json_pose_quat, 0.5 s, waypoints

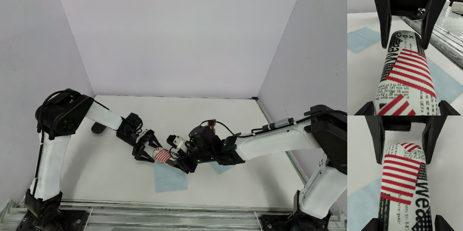R 213 -10 86, 32 66 -68, 91 -42 2, 57. L 256 81 61, -41 -87 -28, -91 41 6, 70. Camera -182 4 656, 76 1 -65, 2 -100 1
{"right": {"position": [0.213, -0.010, 0.086], "rotation": [0.208, -0.772, -0.496, -0.339], "gripper": 0.057}, "left": {"position": [0.256, 0.081, 0.061], "rotation": [0.518, 0.447, -0.661, 0.306], "gripper": 0.070}}

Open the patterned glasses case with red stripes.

{"right": {"position": [0.212, -0.009, 0.084], "rotation": [0.209, -0.771, -0.498, -0.337], "gripper": 0.047}, "left": {"position": [0.256, 0.080, 0.060], "rotation": [0.518, 0.446, -0.662, 0.307], "gripper": 0.055}}
